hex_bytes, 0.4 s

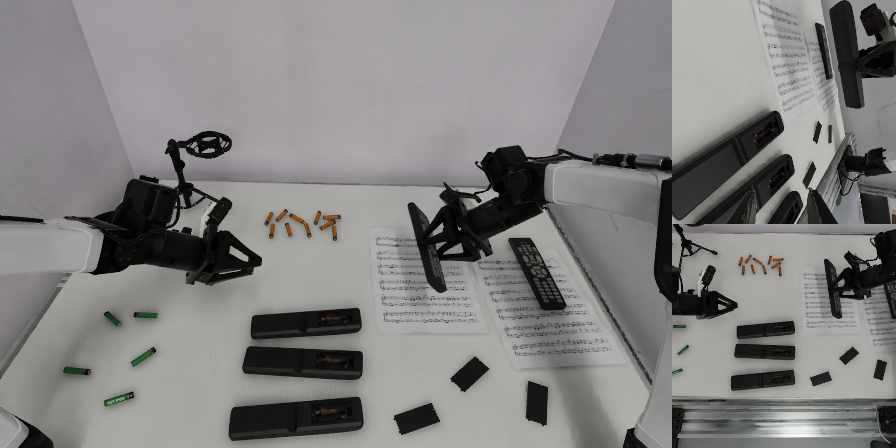R 183 528 551, -75 66 6, -67 -74 -5, 48. L -138 516 491, 85 48 23, 53 -81 -25, 33. Camera 670, 1 65 76, 100 -2 0

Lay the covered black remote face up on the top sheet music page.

75E6BA6AFA1A7F27EA9C978976469697F7A5975A75
